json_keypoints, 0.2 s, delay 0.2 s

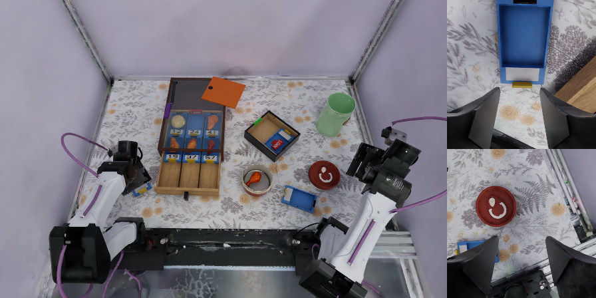R 175 -409 216, 63 -29 -72, -42 -91 0, 64. L 189 333 64, 34 25 -91, 58 -82 -1, 53. Camera -174 -3 966, 49 3 -87, 1 -100 -2
{"right": {"points": [99.2, -374.2, 301.7, 192.9, -371.5, 216.0, 157.7, -447.4, 215.9]}, "left": {"points": [147.9, 303.6, 172.2, 210.3, 303.6, 63.4, 168.0, 363.4, 63.8]}}

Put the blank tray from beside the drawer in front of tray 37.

{"right": {"points": [99.3, -374.2, 301.8, 193.2, -371.1, 216.1, 157.9, -447.6, 216.0]}, "left": {"points": [148.6, 302.8, 170.7, 211.5, 302.6, 62.0, 168.8, 363.3, 62.5]}}
